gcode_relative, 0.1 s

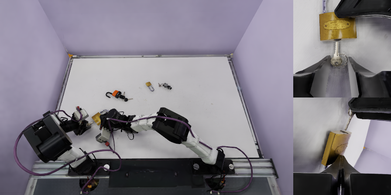R 270 279 27, 21 83 -51, 11 50 86, 0. L 228 347 29, 52 -63 -58, -79 -61 -4, 29. Camera -156 7 953, 51 1 -86, 0 -100 -2

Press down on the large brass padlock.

T2 G91 G1 X-0.2 Y-0.6 Z0.2 A0.0 B0.0 C0.0 S0.0
